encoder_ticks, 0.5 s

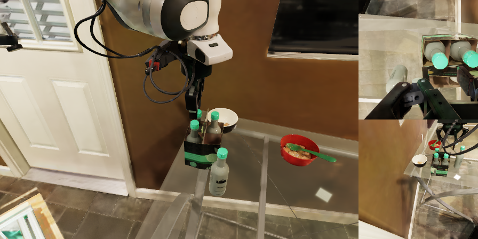R joints -5 1 9 -129 0 131 63, 523 40 217, -1 1 -100, 84 54 0, 43. Camera 150 -310 585, 53 58 -62, 74 -68 -1
1991,2061,2153,575,2043,3544,2760,43

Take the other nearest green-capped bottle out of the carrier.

1999,2068,2159,583,2032,3543,2786,44
